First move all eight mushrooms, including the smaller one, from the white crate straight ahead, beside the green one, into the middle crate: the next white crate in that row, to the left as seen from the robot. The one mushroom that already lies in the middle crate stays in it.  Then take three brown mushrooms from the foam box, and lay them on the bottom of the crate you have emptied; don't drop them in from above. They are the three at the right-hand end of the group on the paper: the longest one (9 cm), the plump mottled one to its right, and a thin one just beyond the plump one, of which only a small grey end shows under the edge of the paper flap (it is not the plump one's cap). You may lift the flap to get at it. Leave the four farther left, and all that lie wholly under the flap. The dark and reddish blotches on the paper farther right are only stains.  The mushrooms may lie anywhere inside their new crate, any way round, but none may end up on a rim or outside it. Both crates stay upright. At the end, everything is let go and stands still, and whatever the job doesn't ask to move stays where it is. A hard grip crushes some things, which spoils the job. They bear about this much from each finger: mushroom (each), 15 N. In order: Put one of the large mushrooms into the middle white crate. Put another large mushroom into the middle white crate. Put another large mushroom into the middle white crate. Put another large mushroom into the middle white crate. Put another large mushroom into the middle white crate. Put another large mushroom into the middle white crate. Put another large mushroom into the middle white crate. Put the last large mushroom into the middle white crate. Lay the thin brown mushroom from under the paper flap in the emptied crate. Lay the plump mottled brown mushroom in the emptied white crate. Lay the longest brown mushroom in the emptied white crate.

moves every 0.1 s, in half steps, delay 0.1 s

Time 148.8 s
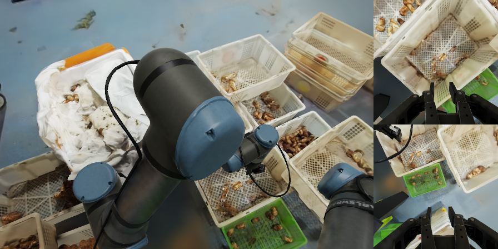C559 R615672273500600500600500509040 L559730335500600500595500469035

hold
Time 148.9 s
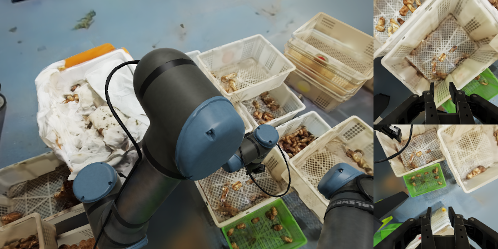C559 R615672273500600500600500509040 L559730335500600500595500469035

done
